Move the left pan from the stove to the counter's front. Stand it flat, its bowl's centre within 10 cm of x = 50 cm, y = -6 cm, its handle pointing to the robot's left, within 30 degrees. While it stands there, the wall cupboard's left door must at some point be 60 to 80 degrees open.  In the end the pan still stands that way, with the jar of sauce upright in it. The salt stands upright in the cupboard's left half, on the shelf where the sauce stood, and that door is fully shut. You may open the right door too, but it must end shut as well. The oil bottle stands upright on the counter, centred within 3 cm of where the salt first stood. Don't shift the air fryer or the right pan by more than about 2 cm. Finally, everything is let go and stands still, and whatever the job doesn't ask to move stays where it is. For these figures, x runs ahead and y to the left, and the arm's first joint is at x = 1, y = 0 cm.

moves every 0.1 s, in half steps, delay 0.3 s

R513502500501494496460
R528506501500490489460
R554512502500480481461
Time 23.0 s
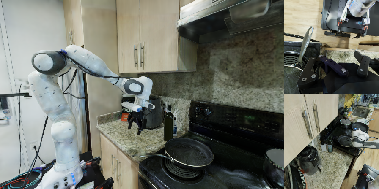C509 R485591419474596486431492572088e394486395

R575516501499470475470
R585520501500464470479
R592520501499462468489
R592520501499462468500
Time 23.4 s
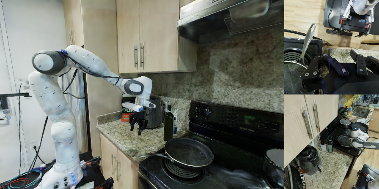C509 R490591420480597485428496569062e394486396

R591520499499462468500
R593520498501460468500
R592520496501460468500
R588518496500462470500
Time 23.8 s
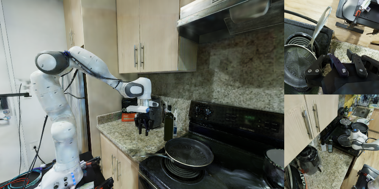C509 R503594421499599483418509556046e396486397

R577516496499468473500
R566512495498472477500
R545508494499480485500
R538506493500482487500
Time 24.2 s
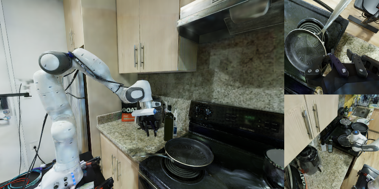C509 R516597421518597486412522541046e399486398

R535504492500484487500
R533504492498486488500
R529506492498486490500
R527506492498488490500
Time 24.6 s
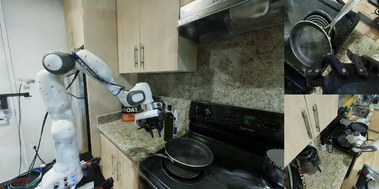C509 R523598422527596488410529533046e402487399

R527504492498488490500
R526504490498488490500
R524502491499488492500
R517502489498492494500
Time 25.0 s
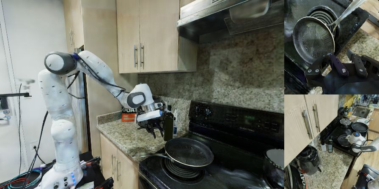C509 R526599422532594489410534528046e404487400

R512500491499494496500
R509500490499494496500
R507498491499496496500
R507498491
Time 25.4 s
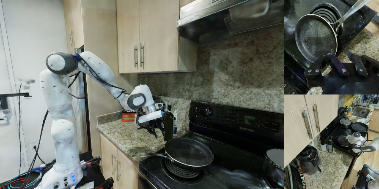C509 R529600422535593490410536525046e405487401

R505498492
R504500492
R502500495
hold
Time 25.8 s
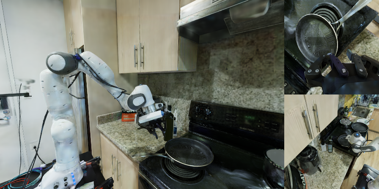C509 R529599422536593490410537525046e405487401

hold
hold
hold
R506514500
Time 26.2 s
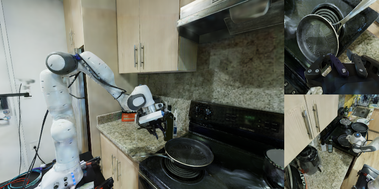C509 R530599421536593490410538524046e406487401

R514530497
R523552494
R527564492
R530566494
R525548497
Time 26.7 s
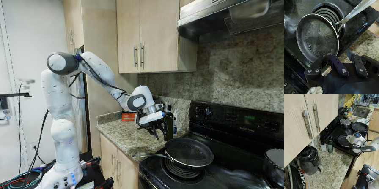C509 R531601421537592491411538523046e407487402

R525538499
R526528501
R528524501501504502500
R525522499
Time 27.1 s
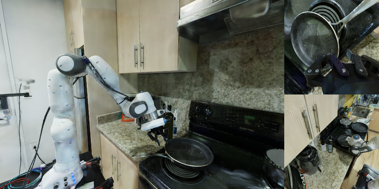C509 R533610419537592490410538523046e414489405

R525520499
R523518500
R522516501
R522516503
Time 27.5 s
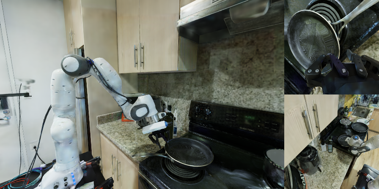C509 R534614419536593490410538523046e418490407

R520512503
R518508504
R517502505
R514500503
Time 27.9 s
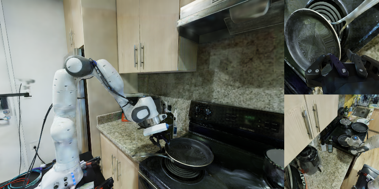C509 R536617418536593490410537523046e421491409

R512498504
R510498505
R510498505
R506500504
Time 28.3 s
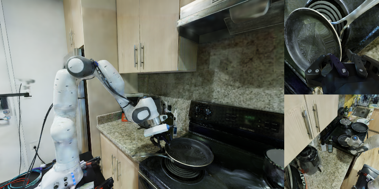C509 R537618418536593490410537523046e422492409

R501500504
hold
hold
hold
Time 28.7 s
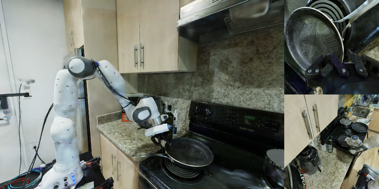C509 R538618418536593490411538524046e423492410

hold
hold
hold
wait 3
R500498500502500499460
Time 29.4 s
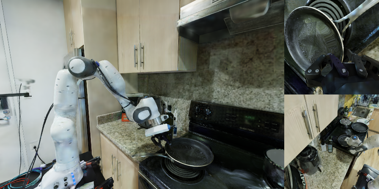C509 R538618419536593490410537524046e423492410

R500498500502500499460
R498498501500500500460
R498498501499500498466
R498498501499500498475
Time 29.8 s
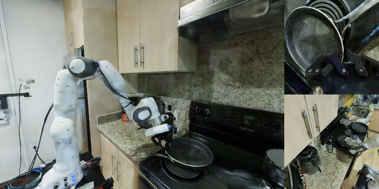C509 R538618419536593490410537524039e423492410

R498498501499500498484
R500498500499500498493
R500498500499500498494
R500498500499500498494
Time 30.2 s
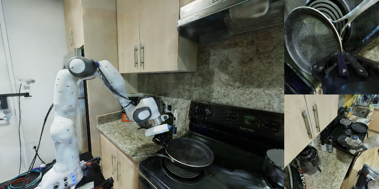C509 R538618419535593490410537524007e423492410

hold
hold
hold
hold
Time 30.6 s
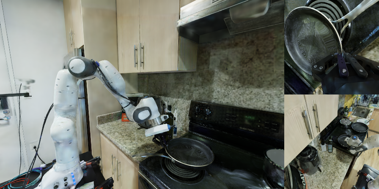C509 R538618419536593490410537524006e423492410

R501478502499500492494
R501460502498500484494
R493436517496506476494
R484416533495510468493
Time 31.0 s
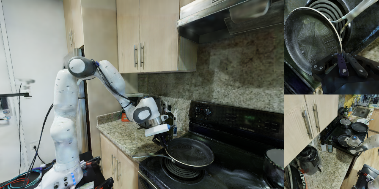C509 R538618418536593489410537524006e423492410

R470420558499518473493
R456436573501524480492
R451450575502528489491
R449458576502530493491
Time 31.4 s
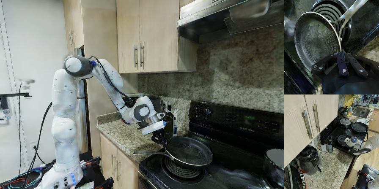C509 R536614420544588483415547524009e419491409

R451462575500532494491
R452464573498532494491
R450468573498534494490
R450470573497536497490
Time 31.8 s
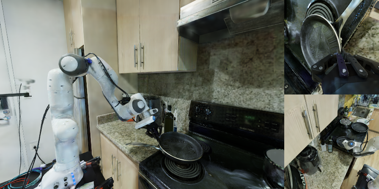C509 R528611432546586479421551536010e413489407

R451470571497536497490
R452472573497536497490
R453472576497538497490
R455474576497538499490
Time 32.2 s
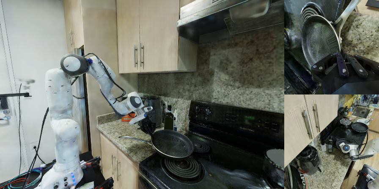C509 R518610443543586471429552548010e410488409

R456480578497538499490
R459486581496538499490
R461492580496538501490
R463500586494538502490
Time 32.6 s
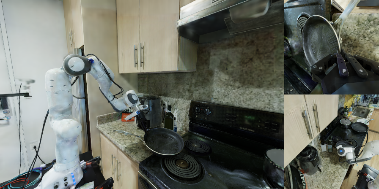C509 R509609454538586465439552560010e409488412

R466504589495538504490
R468510588495536504490
R469520592498536505490
R471526596498536505490
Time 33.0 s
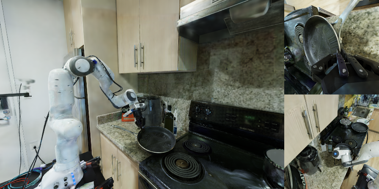C509 R501609465532586460451551570010e410490418

R471532597498536507490
R473538597498536507490
R475544596499536509491
R477542589499532509490
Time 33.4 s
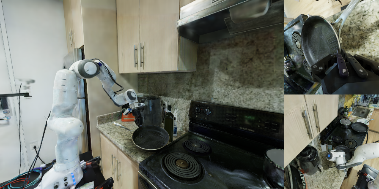C509 R496612477525586456463550578010e413493427

R484550567502524510489
R486554550503518509490
R487556534506514511490
R488554526508510510491
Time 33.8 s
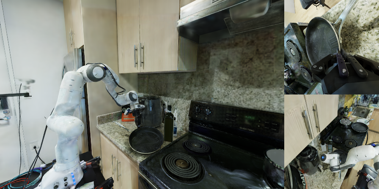C509 R493618489517588456475547585010e418498436

R488538521507508508493
R491534516507508508494
R490532514507506508495
R488534513508506510495
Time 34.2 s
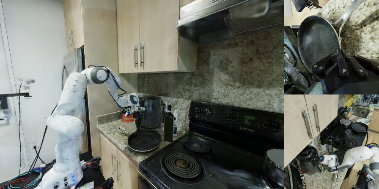C509 R492625493514589457478545587006e420502441

R487536511510504509495
R484536510508504510495
R482538509508504510495
R482538509508504510495
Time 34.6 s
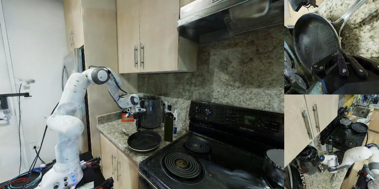C509 R493628494513590459479543588005e421502442

R479536507508504510495
R479532507506504511495
R479526507506504511495
R479526507506504511495
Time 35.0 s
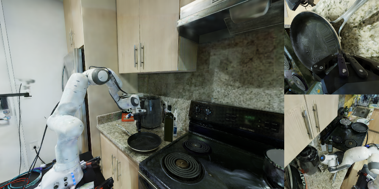C509 R494630494513591461479541589005e422503442

R479526507506504511495
R479526507506502511495
R477524508503502509495
R479524507503500508495
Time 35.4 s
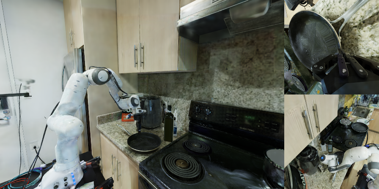C509 R494630494513591462480540589005e422503442

R479524506500500506495
R481524505500500506495
R482524504
R484524502
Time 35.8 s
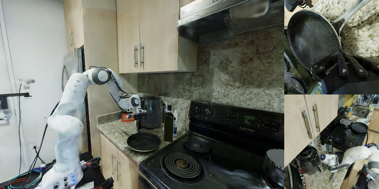C509 R493630495511592463480538590005e423503441

R485524501
R485524501
R485524501
R485524501
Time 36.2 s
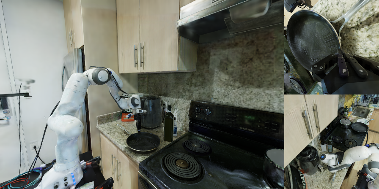C509 R493630495510593464480538591005e423503441

R485524501
R485524501
R485524501
R485524501
R485524501
R485524501499498504540
R485524501499498504540
R487522500499498503540
R497508499498498501535
R507486502497498499526
R510468505499500498518
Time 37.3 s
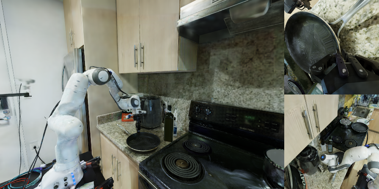C509 R491633495508593464480537591020e423503442

R507430519499498496509
R503392531
R495354534504494492500
R488330532510488486500
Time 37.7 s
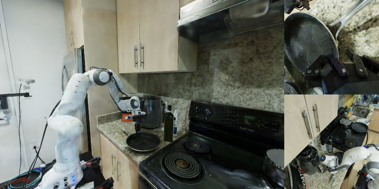C509 R490635496508593464479536591050e423503442

R482316521515484482500
R484360502510488486500
R481362490510484481500
R482360485512482479500
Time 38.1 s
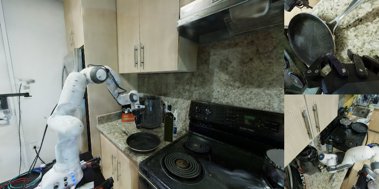C509 R490619504512595470478532592051e419500438

R482344492516480473500
R480328499520478472500
R478322499523476470500
R478322497523476470500
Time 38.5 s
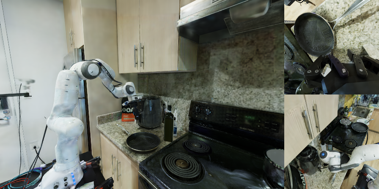C509 R488599508521595479474526593051e411493428

R478326497523476470500
R480330497523476470500
R480332499523476468500
R481332500523476468500
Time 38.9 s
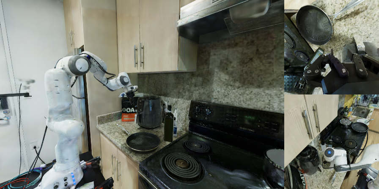C509 R485575511535594494467518593051e401488415

R481332500521478469500
R482334502521478471500
R482332504521478471500
R485330505523478470500
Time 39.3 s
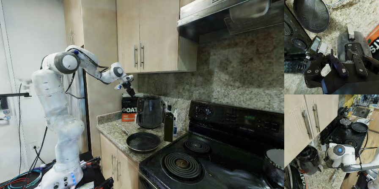C509 R482550515547588511459511591051e393486402

R488328507523478468500
R488326509523478468500
R489326510521480469500
R488326513521480471500
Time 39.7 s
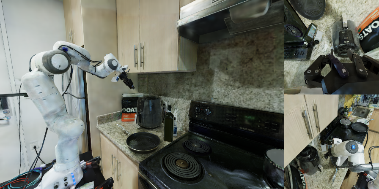C509 R478527518555579528450504587051e388487393

R488326515521480471500
R488326515521480471500
R490326514521480471500
R490326514521480471500
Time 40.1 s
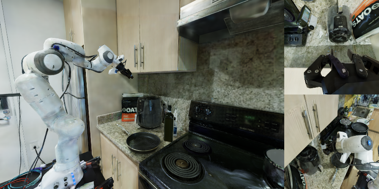C509 R475503521561566544441500581051e385488388

R491326516521480471500
R493326515524480472500
R493328517524480472500
R500376511515486482500
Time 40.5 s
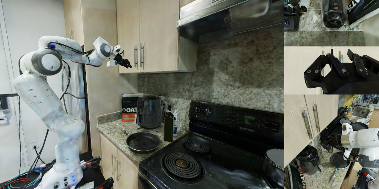C509 R472478525564550558433499574051e384488386

R505426509507492489500
R509462507502496495500
R511480507
R512484504
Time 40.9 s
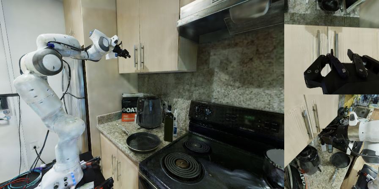C509 R469457526563536569427499568051e385488386

R513484500
R510484498
R506488500
R503494501
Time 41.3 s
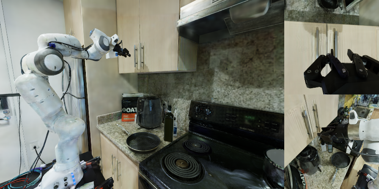C509 R470455527563534570426499567051e386488386

hold
hold
R499504498
R499504496
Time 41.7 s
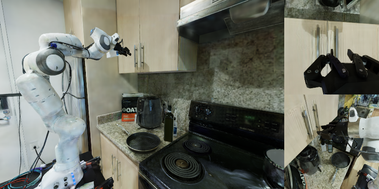C509 R471453527563533570426500567051e387488387

R499504496
R499504496
R499504496
R499502496
R499502496
R499502496
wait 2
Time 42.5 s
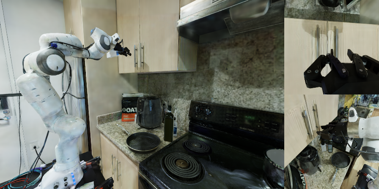C509 R471454528563534570426500567051e387488387

R510508509
R523518522
R541528543
R558538560
R558530562
R566524570
R569518573
